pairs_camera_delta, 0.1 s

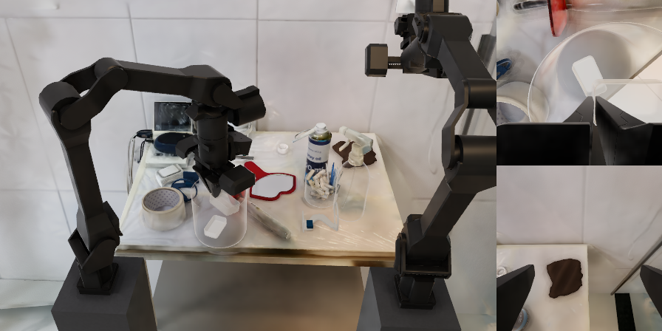R 329 -202 1032, 3 5 100, 100 3 -4, 86. L -69 54 1000, -1 81 59, 66 45 -60, 1. Camera 741, 0 -81 -59

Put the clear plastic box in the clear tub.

R: rotation rx=+0.1 ry=+0.1 rz=+0.0 | L: position x=+0 y=+12 z=+9 rotation rx=+0.1 ry=-0.1 rz=+0.0 grip=-1
